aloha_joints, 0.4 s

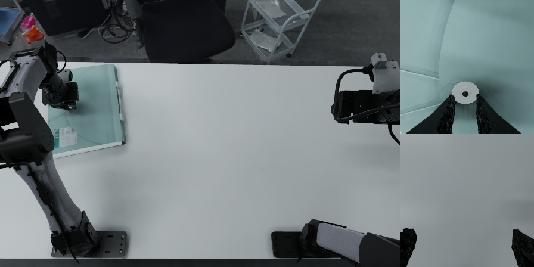R joints -13 77 99 -84 -5 -11, 274 -353 310, 47 0 -88, -1 -100 0, 94. L joints 16 128 106 -64 -2 2, 432 443 54, 6 7 -100, 24 -97 -5, 23. Camera -33 15 809, 44 -2 -90, 0 -100 2
[0.282, 2.230, 1.856, -1.111, -0.042, 0.038, 0.25, -0.225, 1.345, 1.724, -1.473, -0.095, -0.195, 1.00]

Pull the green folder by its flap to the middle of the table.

[0.216, 2.122, 1.687, -1.028, -0.050, 0.001, 0.00, -0.225, 1.345, 1.724, -1.473, -0.095, -0.195, 1.00]
